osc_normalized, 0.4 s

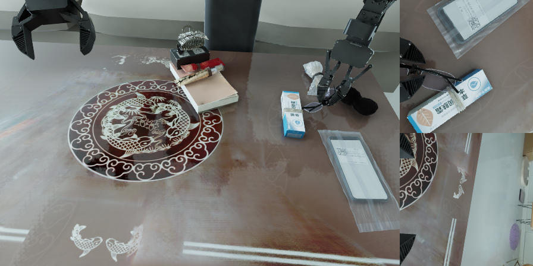R 472 -337 191, 78 23 -58, 28 -96 0, 94. L 349 252 46, 36 -23 -91, -54 -84 0, 16. Camera 893 -14 493, -66 -7 -75, -11 99 1

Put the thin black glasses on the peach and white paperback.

[0.000, 0.000, 0.000, 0.000, 0.000, 0.000, -1.00, 0.000, 0.000, 0.000, 0.000, 0.000, 0.000, 0.77]
